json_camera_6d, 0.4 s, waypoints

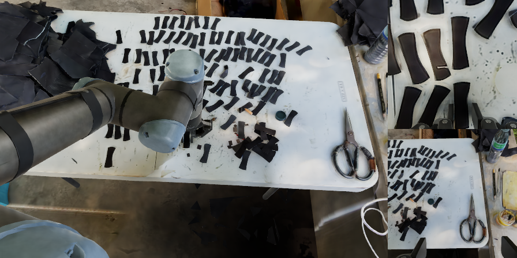R 372 -41 398, 3 -6 100, 100 6 -2, 88. L -19 26 810, 0 47 88, 100 3 -1, 25. Camera 753, 0 -44 -90
{"right": {"position": [0.372, -0.041, 0.398], "rotation": [0.057, -0.997, -0.060, 0.998, 0.058, -0.024], "gripper": 0.088}, "left": {"position": [-0.019, 0.026, 0.810], "rotation": [0.033, -0.881, 0.472, 0.999, 0.031, -0.012], "gripper": 0.025}}

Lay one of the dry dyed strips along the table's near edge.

{"right": {"position": [0.372, -0.041, 0.398], "rotation": [0.057, -0.997, -0.060, 0.998, 0.058, -0.024], "gripper": 0.088}, "left": {"position": [-0.020, 0.026, 0.812], "rotation": [0.032, -0.881, 0.471, 0.999, 0.030, -0.012], "gripper": 0.022}}
